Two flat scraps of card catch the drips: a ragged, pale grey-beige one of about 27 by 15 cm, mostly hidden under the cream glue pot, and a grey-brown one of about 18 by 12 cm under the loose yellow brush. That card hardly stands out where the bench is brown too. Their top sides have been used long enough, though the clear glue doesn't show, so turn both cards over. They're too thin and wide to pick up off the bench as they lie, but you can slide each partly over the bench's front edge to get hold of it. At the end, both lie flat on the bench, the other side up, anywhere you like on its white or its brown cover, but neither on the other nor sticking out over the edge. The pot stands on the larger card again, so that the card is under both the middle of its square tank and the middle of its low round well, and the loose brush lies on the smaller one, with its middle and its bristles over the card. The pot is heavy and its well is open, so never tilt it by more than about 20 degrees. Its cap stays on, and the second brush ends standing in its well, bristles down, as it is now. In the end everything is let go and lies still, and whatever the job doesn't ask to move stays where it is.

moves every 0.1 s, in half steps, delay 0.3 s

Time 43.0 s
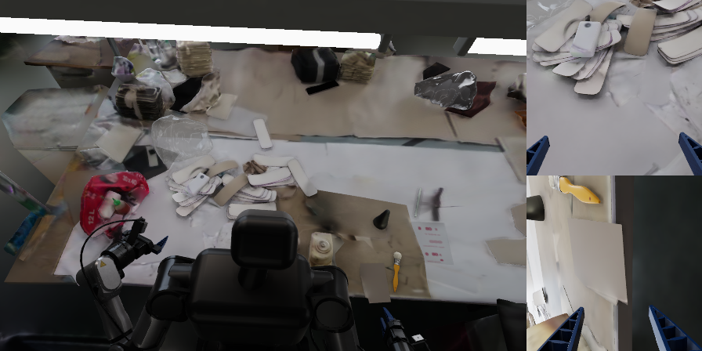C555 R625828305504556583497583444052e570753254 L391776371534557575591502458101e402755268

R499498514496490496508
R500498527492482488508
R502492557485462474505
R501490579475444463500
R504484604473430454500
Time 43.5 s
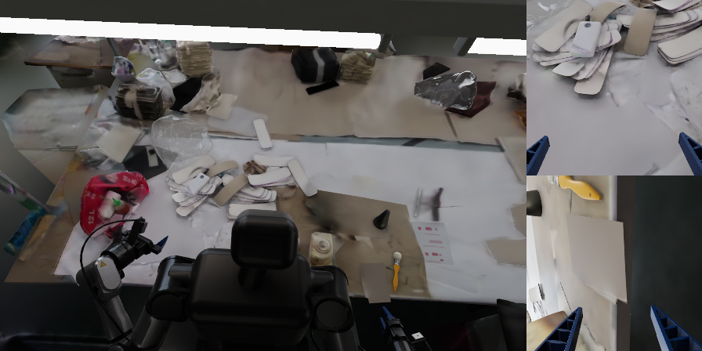C555 R625828308501558581504581442059e572752254 L391776371534557575591502458101e402755268

R502488608470426451500
R503498615470424451500
R500506618470422451500
R500516620469422453500e587478586
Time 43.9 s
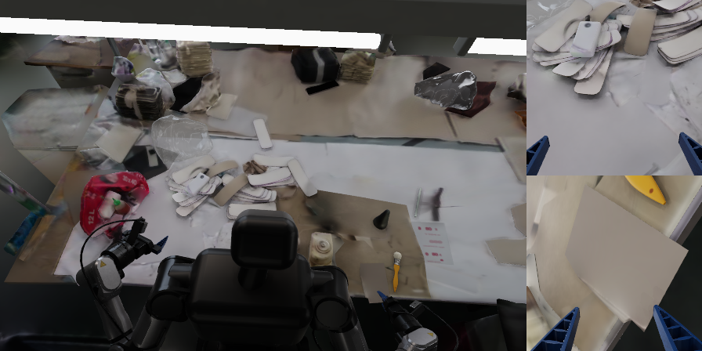C555 R626826325488576564554559440060e580749258 L391776371534557575591502458101e402755268

R500524620470424451500e579484607
R500528612473428454500
R498528606474432459500
R498532576483458475500
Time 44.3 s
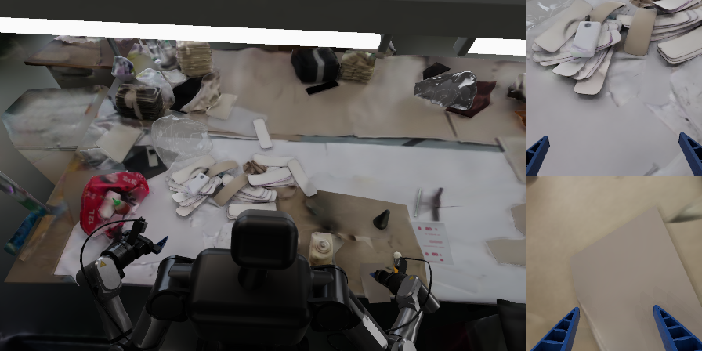C555 R628830347490592537594521473060e595745273 L391776371534557575591502458101e402755268

R495536552494480490500
R499530520497494497500
R497516511
R500510506
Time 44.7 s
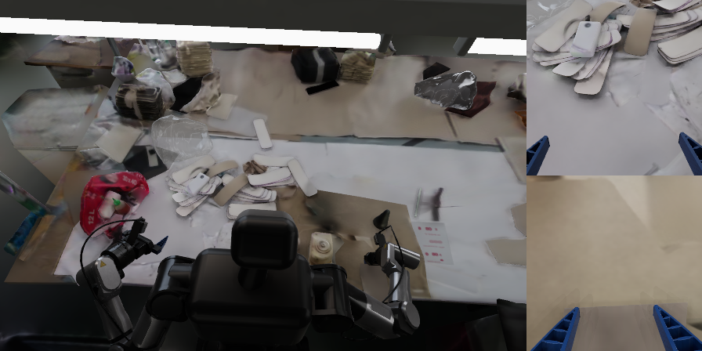C555 R628837362499597522600500503060e601746291 L391776371534557575591502458101e402755268

R499510501
R499506501
R497504500
R497504500
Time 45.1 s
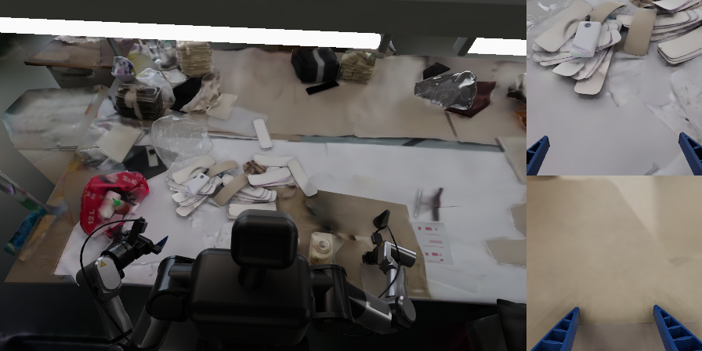C555 R628840363499597522600500504060e600747294 L391776371534557575591502458101e402755268

R497504500
R497504500
R497504500
R497504500
R497504500
R497504500
R497504500
R497504500
R497504500
R497504500
R497504500
R497502497
R498502486
R499502477
R502502472500504500500
R503502470500508500500
R505504469499508501500
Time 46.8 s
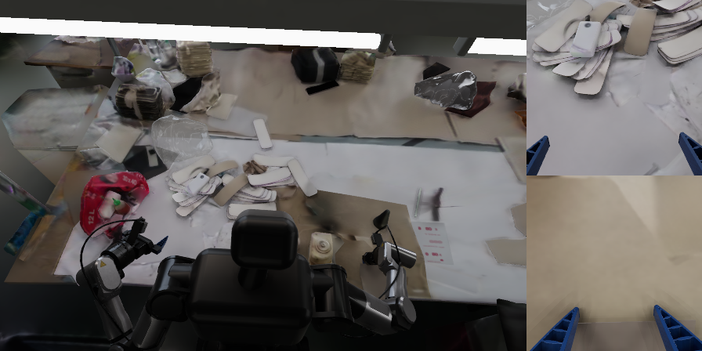C555 R628840362500597523600500504061e600747292 L391776371534557575591502458101e402755268

R506502471499506501500
R505502472500508500500
R505502472500508500500
R501484480
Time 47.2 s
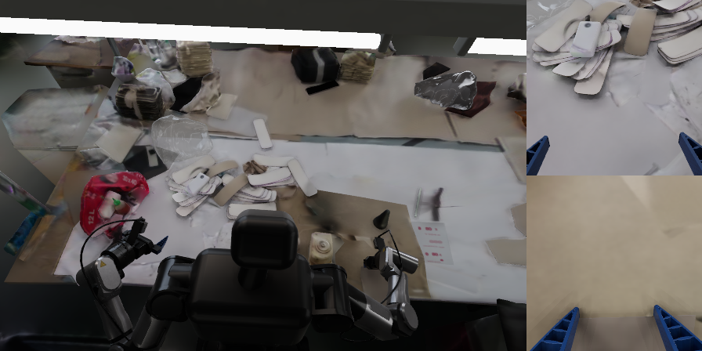C555 R629840357500597523600500499061e600746287 L391776371534557575591502458101e402755268

R499468490
R499460472515526511492
R499462445530552522492
R501472405535568530495
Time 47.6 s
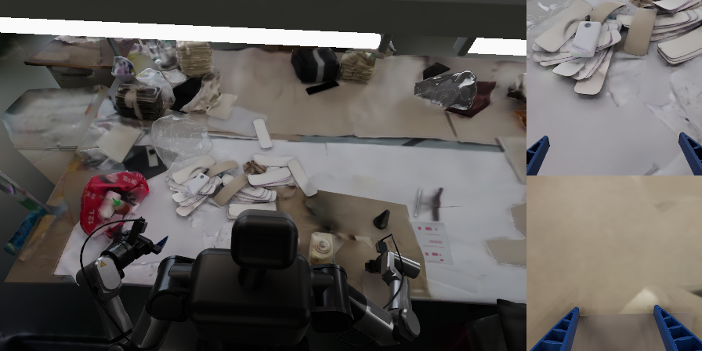C555 R629837353501597522600500496061e598745280 L391776371534557575591502458101e402755268

R502472397541576534500
R504478390540578536500
R501484390540578539500
R504494393537572550500
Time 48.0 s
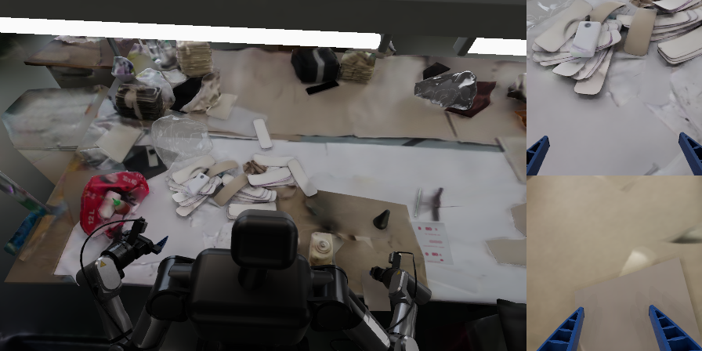C555 R628829340497588548586526457053e589745264 L391776371534557575591502458101e402755268

R502500394535568560500
R504504403533562559500
R501506414532556554500
R501506441523540538500
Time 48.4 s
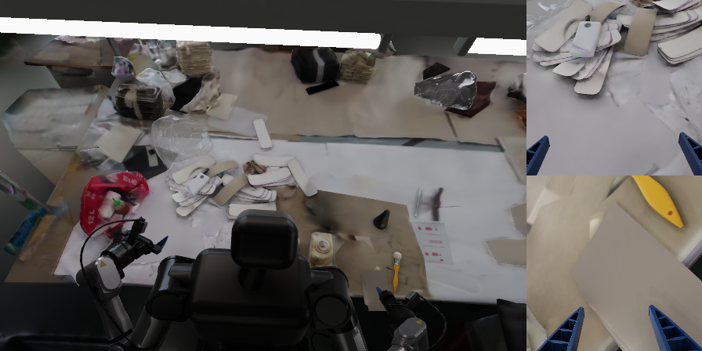C555 R627827319499570571540566436053e574748252 L391776371534557575591502458101e402755268

R504506462516526524500
R502502487509512510500
hold
R501498504
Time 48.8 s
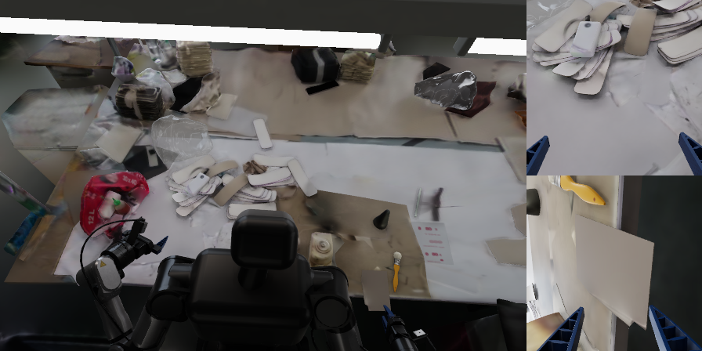C555 R627828306503557582499582443053e572750253 L391776371534557575591502458101e402755268

hold
hold
R502518511
R502538520500498500500
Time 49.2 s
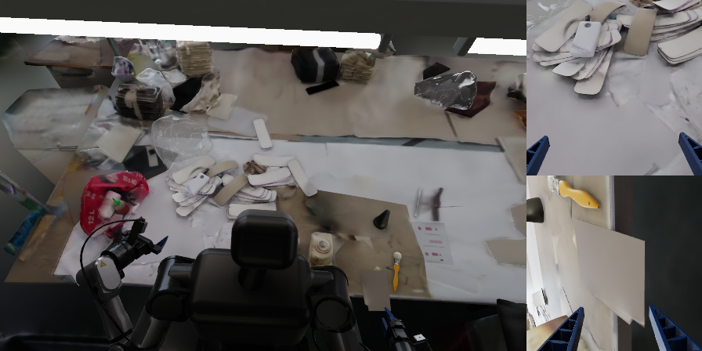C555 R627828305504556583497583444053e573752255 L391776371534557575591502458101e402755268

R499554544
R501560561
R501532561
R501500552504498502500
R499454533514498498500
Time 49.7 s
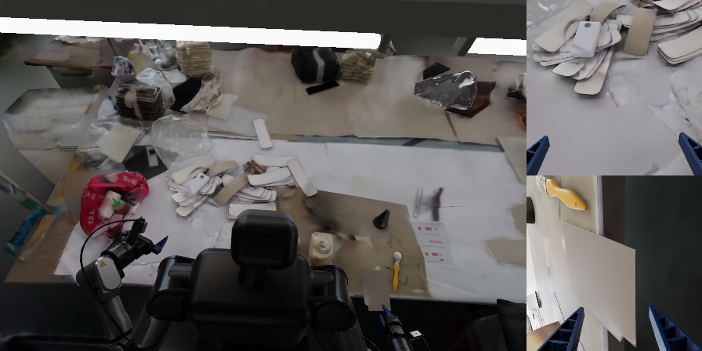C555 R627838312504556583498583444053e576754261 L391776371534557575591502458101e402755268

R499422523521500500500
R500436506516500500500
R500464497510500499500
R500484497506500500460
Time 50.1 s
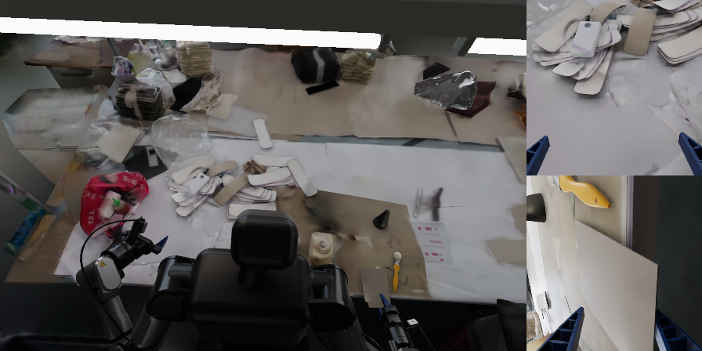C555 R627830321503548588498588452053e576756263 L391776371534557575591502458101e402755268

R500492497500502500460
R500492497500502500461e500488484
R499492496500500500480e501488486
R496486493500498500500
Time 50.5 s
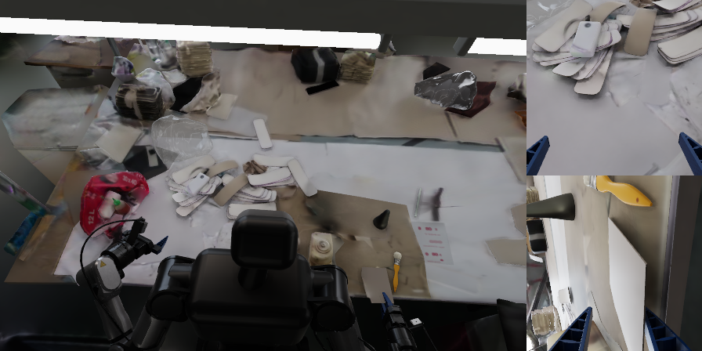C555 R628825321503544590498590456020e574755260 L391776371534557575591502458101e402755268

R497472497506500500500
R500480497
R500496497
hold
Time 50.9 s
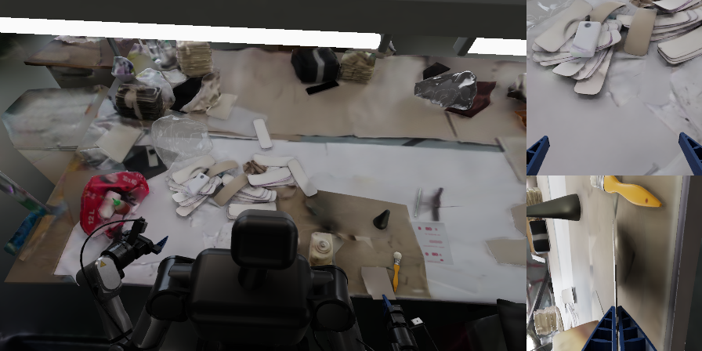C555 R627821321503541591498591459002e574754258 L391776371534557575591502458101e402755268

hold
R500494503504494486499
R498490507506490471499
R499480520516480440499
R497472530523472415499
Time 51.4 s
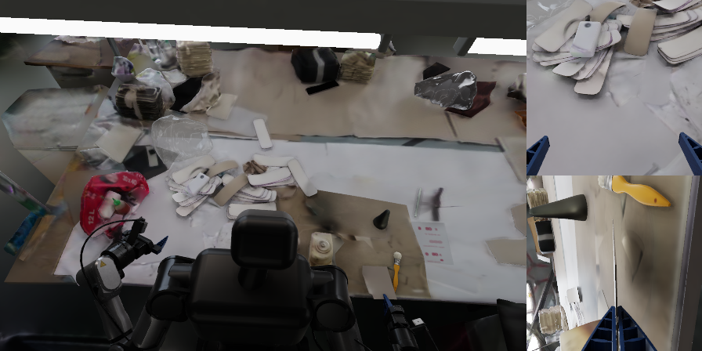C555 R627820321503540592503592460002e573754258 L391776371534557575591502458101e402755268

R499472535518472403500
R499474538513472395500
R495480539508472391500
R497486542507476390500e491512511
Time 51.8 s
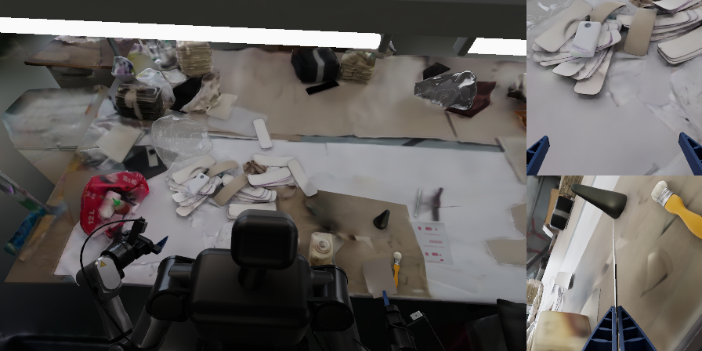C555 R627815326505526596560576476001e571757261 L391776371534557575591502458101e402755268

R496492541504476390500e491508508
R492500539497474388500
R493504541492474389500
R495508539491476390500
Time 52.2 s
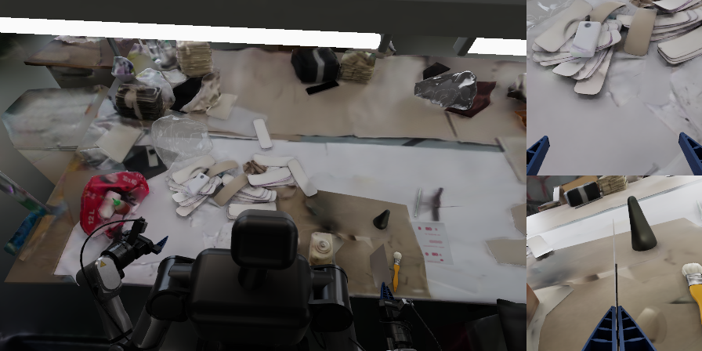C555 R627812333504519598600506495001e569761265 L391776371534557575591502458101e402755268

R497514532487474392500
R497518527482472393500e489502497
R499522517476470401500e494494487
R496532504468468410500
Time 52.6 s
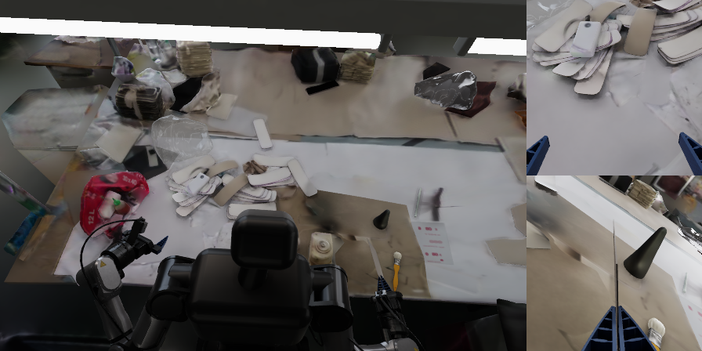C555 R625814340502525597570430516001e567763266 L391776371534557575591502458101e402755268

R499528499475476436500
R499522499484486461500
R499522499490494482499
R497522500496498496499
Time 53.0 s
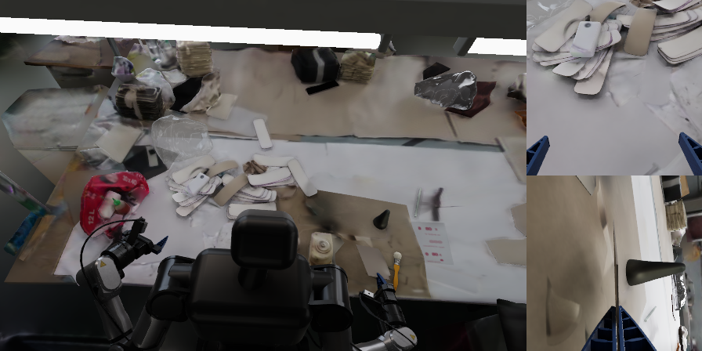C555 R625819343503540592510409540002e565763265 L391776371534557575591502458101e402755268

R500536494490500501540
R499548490482500500540e515490492
R498542480474500501530e514480477
R495534464470498502510
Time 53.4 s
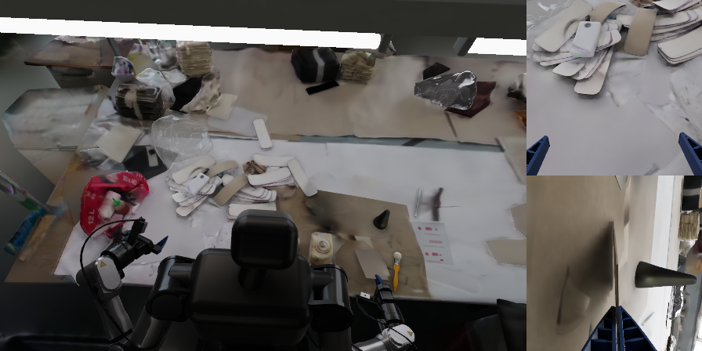C555 R625825342504546589502411546012e565762264 L391776371534557575591502458101e402755268

R496510450480498499500
R496492442493498498500
R499474450
R502460466
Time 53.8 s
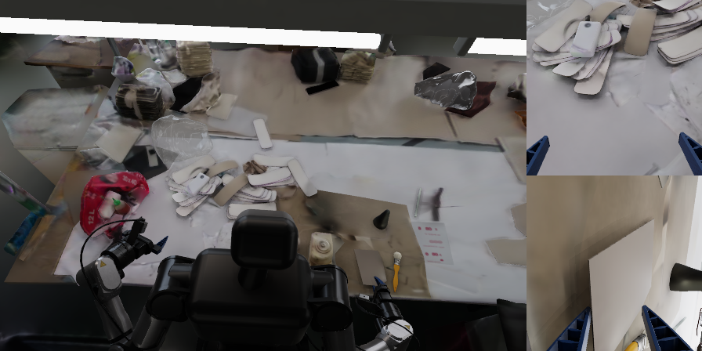C555 R624831336503560580503420560041e566759260 L391776371534557575591502458101e402755268

R501472483
R501492492
hold
hold
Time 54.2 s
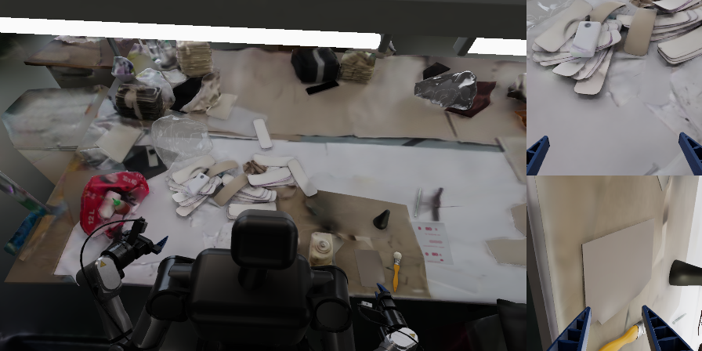C555 R624825329503560580502420560041e565756255 L391776371534557575591502458101e402755268

hold
R507498505501514510513
R515496511500526518513
R533490525501550537507
R547484535501572555500
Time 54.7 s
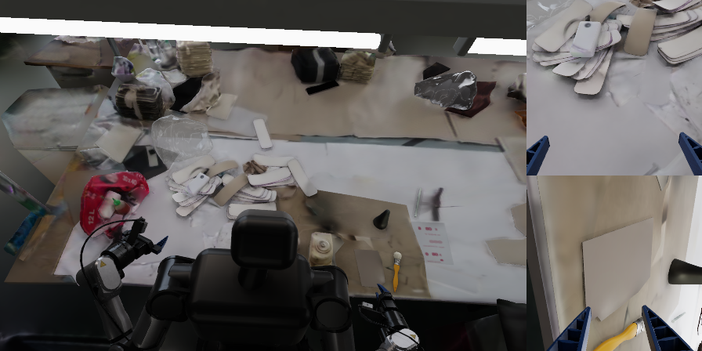C555 R625825329505560580508420560047e564755255 L391776371534557575591502458101e402755268

R557484546502584562500e535474488
R566486551502592568500e558470496
R562492552499586568500e569478514
R557494549499578559500e565488525
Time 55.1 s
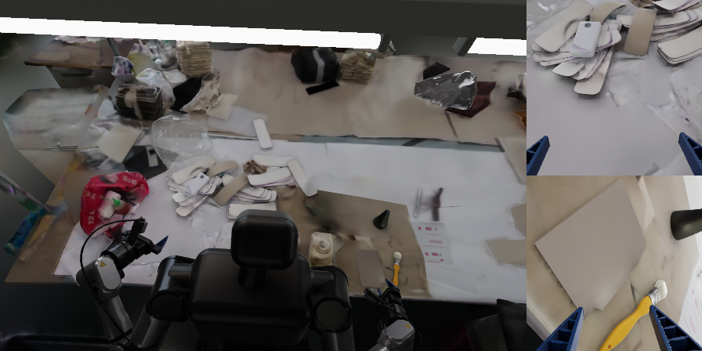C555 R633823334517564575554430547054e566754254 L391776371534557575591502458101e402755268

R562496555498582564500e572500548
R555496550500570554500e564504551
R567504558498578564500e580510584
R577516563494584572500e595510616
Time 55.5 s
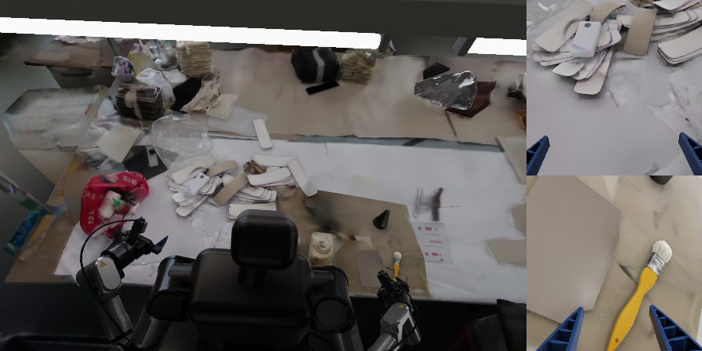C555 R641824339523572565587454520054e574752257 L391776371534557575591502458101e402755268

R567512558495568558500e581504610
R549502550498544537500e559496587
R523500525500516516500
R507500507
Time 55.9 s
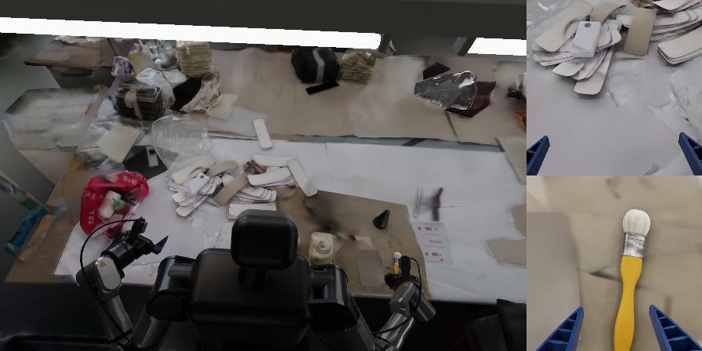C555 R652827347519584551596494474054e586753269 L391776371534557575591502458101e402755268

hold
hold
hold
R504510510
